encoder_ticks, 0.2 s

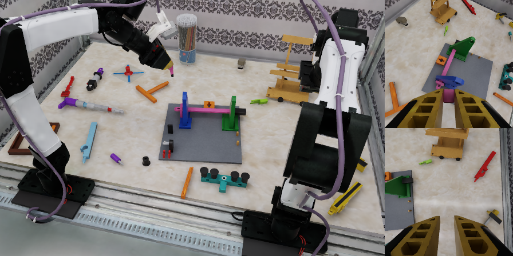R joints -9 66 70 -61 -7 -9, 284 -325 238, 54 4 -84, 4 -100 -2, 16. L joints -22 86 77 -42 28 23, 325 68 232, 30 -65 -69, -86 -50 9, 11. Camera -433 -181 755, 69 17 -70, 23 -97 -1
1951,2801,2848,1351,1969,1943,16,1794,3031,2927,1572,2371,2310,11

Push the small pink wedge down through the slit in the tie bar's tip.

1911,2796,2894,1220,1940,1842,16,1826,3104,2933,1558,2448,2512,0
